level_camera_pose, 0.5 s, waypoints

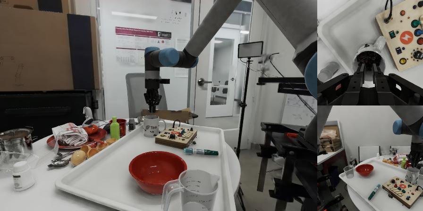R -32 163 779, 0 100 0, 60 0 -80, 14. Camera 307, 0 18 98, 100 -1 0
R492541445500600500560500420014

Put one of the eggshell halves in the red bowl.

R451537424511599496591489459014
